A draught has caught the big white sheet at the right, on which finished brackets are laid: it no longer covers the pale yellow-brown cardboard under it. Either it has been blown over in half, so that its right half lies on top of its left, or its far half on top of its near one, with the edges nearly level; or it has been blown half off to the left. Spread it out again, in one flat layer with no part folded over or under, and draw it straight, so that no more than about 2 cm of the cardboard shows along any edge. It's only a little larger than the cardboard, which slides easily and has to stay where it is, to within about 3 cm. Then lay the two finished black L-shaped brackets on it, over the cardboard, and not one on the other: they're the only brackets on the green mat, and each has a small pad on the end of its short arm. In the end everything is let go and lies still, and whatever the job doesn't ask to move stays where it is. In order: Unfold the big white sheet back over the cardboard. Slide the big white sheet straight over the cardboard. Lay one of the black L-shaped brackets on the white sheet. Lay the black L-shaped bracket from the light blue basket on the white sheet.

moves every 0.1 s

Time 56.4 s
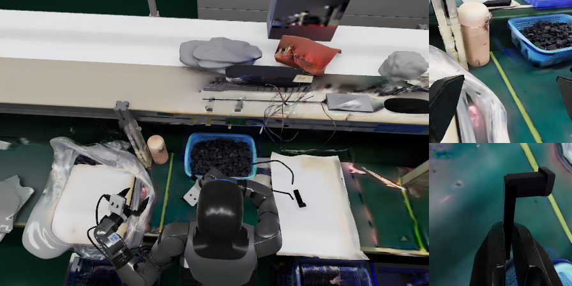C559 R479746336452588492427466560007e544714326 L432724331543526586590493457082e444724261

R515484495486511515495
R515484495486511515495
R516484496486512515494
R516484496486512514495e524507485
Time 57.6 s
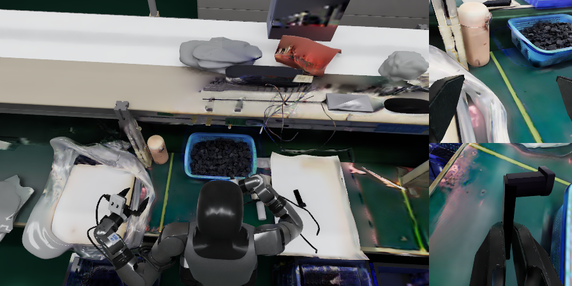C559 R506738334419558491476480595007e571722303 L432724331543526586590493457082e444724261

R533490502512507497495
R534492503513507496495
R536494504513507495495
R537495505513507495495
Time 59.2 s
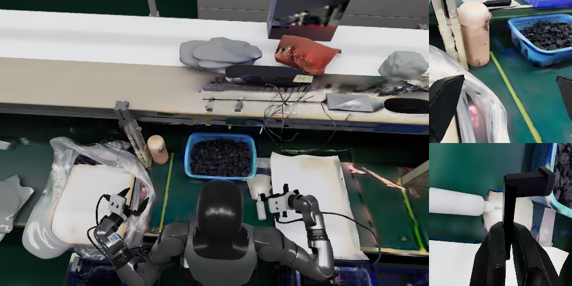C559 R557740332449578535484451586007e582709270 L432724331543526586590493457082e444724261

R531501483495498486494
R533502480495498485494
R531502481495499486495e503478489
R531501481495498485495e503476490
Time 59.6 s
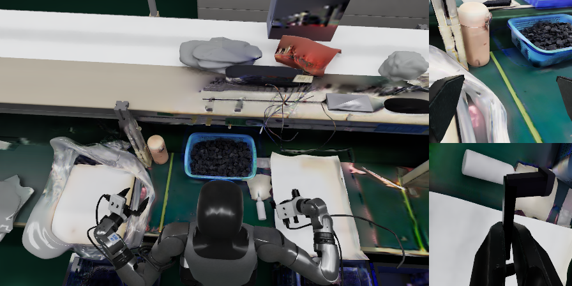C559 R568741325462588528474461588007e583704266 L432724331543526586590493457082e444724261

R532500479495498484495
R529500482496499487495
R531500481495499486495
R534501478494498484494e499481492
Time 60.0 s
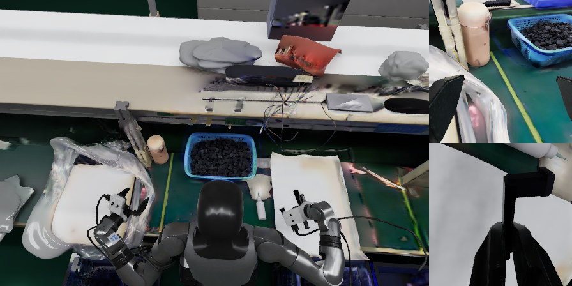C559 R578742318477595522466471589007e583699264 L432724331543526586590493457082e444724261

R531501479495498486495e499480493
R531502481495498485495
R533503481495498483495
R527503484495499486495
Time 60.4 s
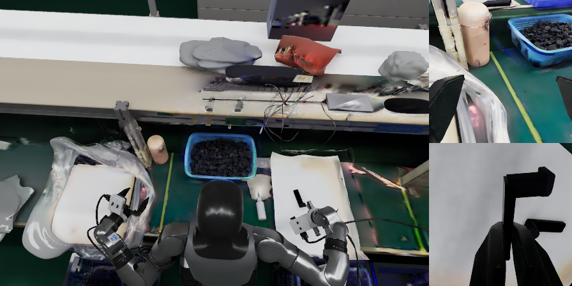C559 R589744312494599516459483590007e583695261 L432724331543526586590493457082e444724261

R524509485496499490495
R523514487497500493494e500497500
R521516487497500495495e501498501
R515517490497500497495
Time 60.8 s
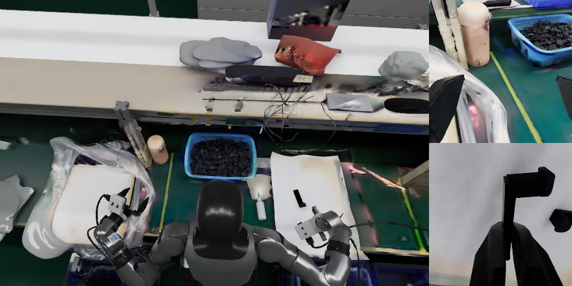C559 R596749308502599514458488590007e582696261 L432724331543526586590493457082e444724261

R510516495
R507515495
R506512495
R505509495
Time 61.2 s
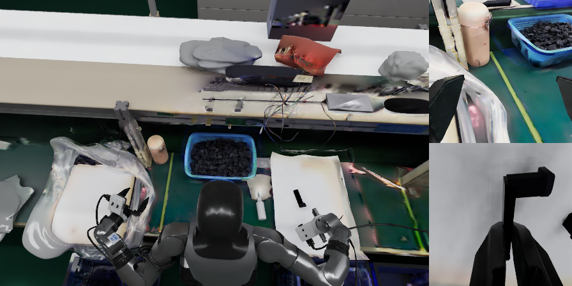C559 R598754308502599514457489590007e583698262 L432724331543526586590493457082e444724261

R504506496
R503506496
R503507497
R503508497
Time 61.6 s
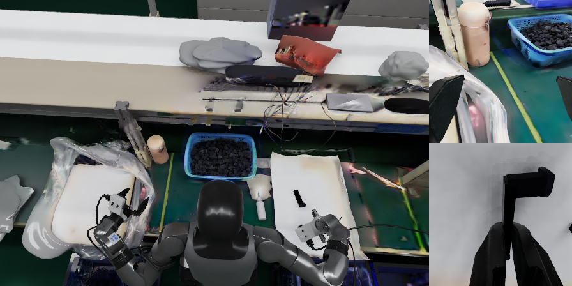C559 R598756308502599514457489590007e583699263 L432724331543526586590493457082e444724261

R502506496
R502502496
R502500497
R502499498
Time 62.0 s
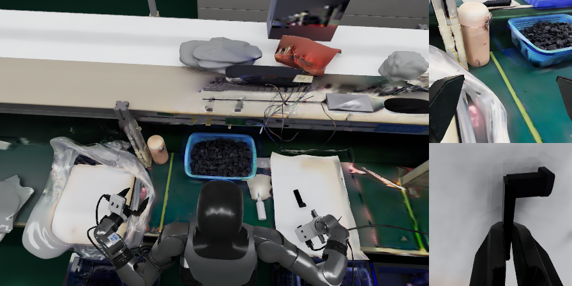C559 R598758308502599513457489590007e583700263 L432724331543526586590493457082e444724261

R502499498
R502499498
R502498498
R502498499
hold
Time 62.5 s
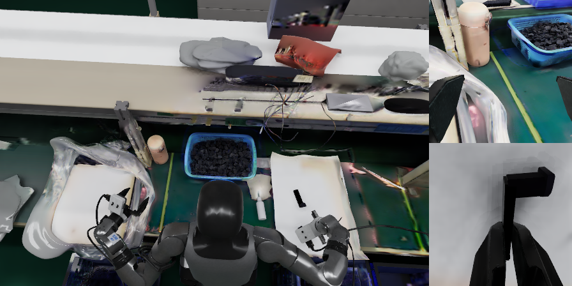C559 R599757307503599513458490590007e583700263 L432724331543526586590493457082e444724261

hold
hold
hold
R500500500500500500520
R500499500500500500520
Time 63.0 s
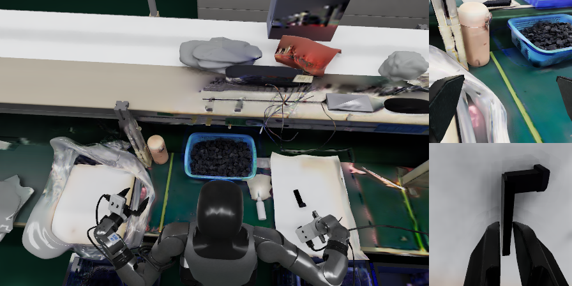C559 R599757307503599513458490590018e583699263 L432724331543526586590493457082e444724261

R500489500500500500514
R499479499
R498464500
R498454502
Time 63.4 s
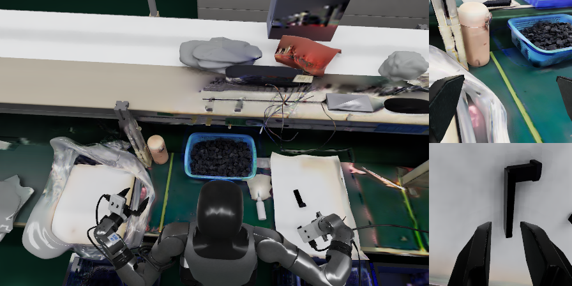C559 R599749306503599511458491590025e583694262 L432724331543526586590493457082e444724261

R498447503
R497446504
R498464505503499500500
R498482505503499500500
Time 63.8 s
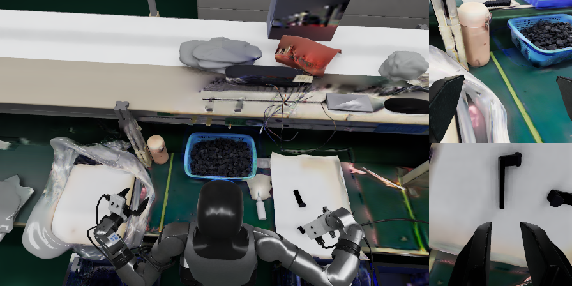C559 R599734306504599512457491590025e582687261 L432724331543526586590493457082e444724261

R499495503
hold
hold
hold
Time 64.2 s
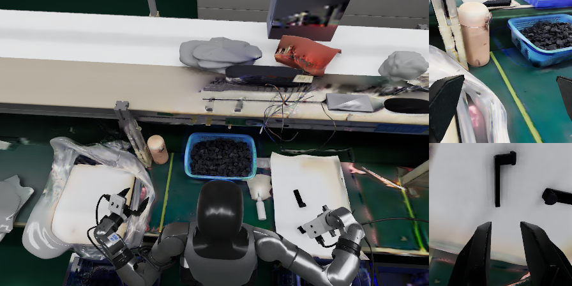C559 R599733307503599513457490590025e582687261 L432724331543526586590493457082e444724261

hold
hold
hold
hold
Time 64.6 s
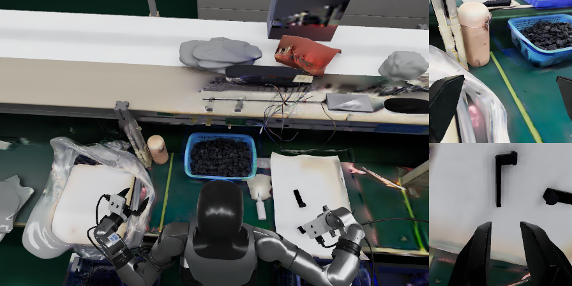C559 R599733306504599513457490590025e582687261 L432724331543526586590493457082e444724261

hold
hold
hold
hold
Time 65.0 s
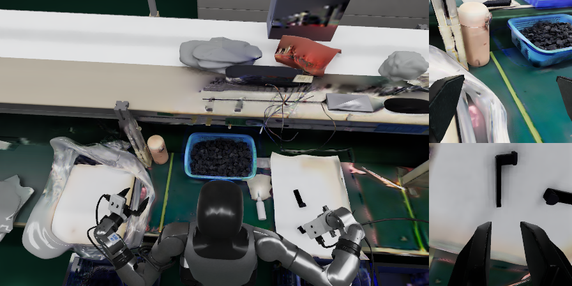C559 R599733306504599513457490590025e582687261 L432724331543526586590493457082e444724261

hold
hold
hold
hold
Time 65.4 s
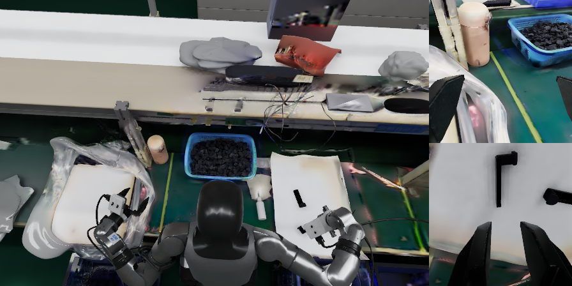C559 R599733306504599513457490590025e582687261 L432724331543526586590493457082e444724261

done
